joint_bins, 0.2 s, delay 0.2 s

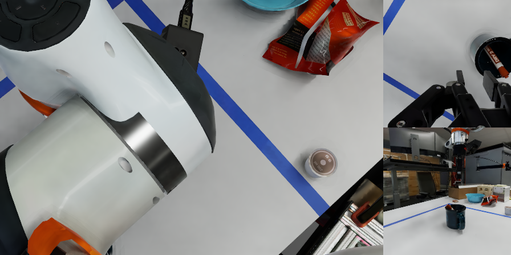R joints 1 -21 -11 -147 -3 127 -37, 410 -64 238, 0 4 -100, -49 87 4, 32. Camera 240 -27 887, 13 -16 -98, -76 -65 0

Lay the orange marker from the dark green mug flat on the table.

143 129 119 115 140 149 99 90
